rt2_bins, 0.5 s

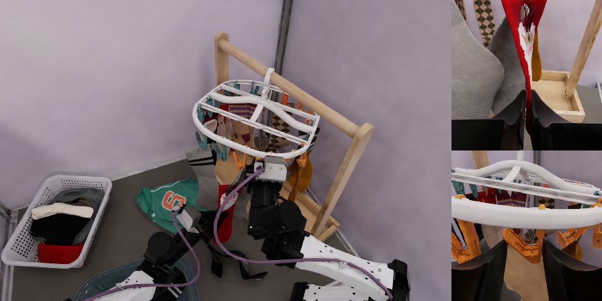R 283 -278 440, 86 -47 20, -48 -88 -4, 39. L 274 -158 277, 30 -93 23, -95 -29 7, 5. Camera -121 -16 1013, 62 -24 -74, -38 -93 -1

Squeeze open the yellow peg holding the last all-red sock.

0 121 130 143 129 128 128 106 155 180 122 130 126 159 255
